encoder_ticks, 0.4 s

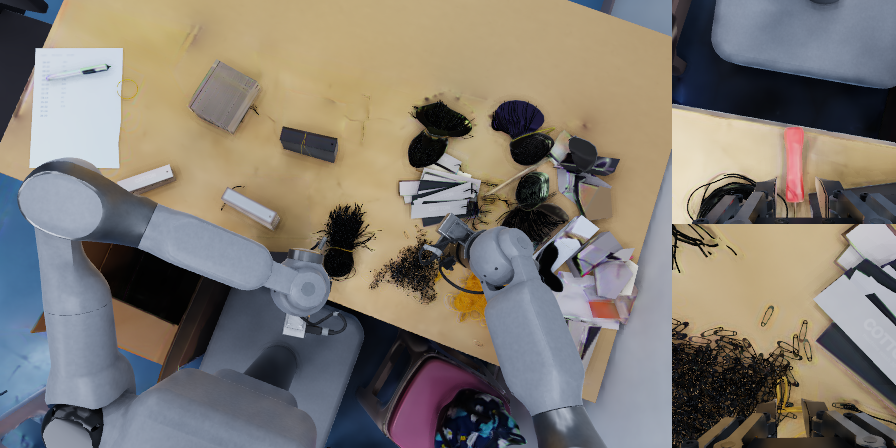R joints -116 -38 67 95 53 -33 -50, 480 -264 50, 5 17 -98, 97 -26 1, 16. L joints 129 73 -100 -116 -17 12 67, 305 -26 65, 1 -1 -100, -19 98 -1, 26. Camera 337 -68 1137, 10 3 -99, 36 -93 0
727,1613,2809,3135,2646,1671,1476,16,3513,2873,912,728,1850,2184,2815,26

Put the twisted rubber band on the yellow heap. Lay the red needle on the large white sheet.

696,1576,2770,3124,2684,1714,1532,16,3566,2903,960,736,1895,2204,2771,25
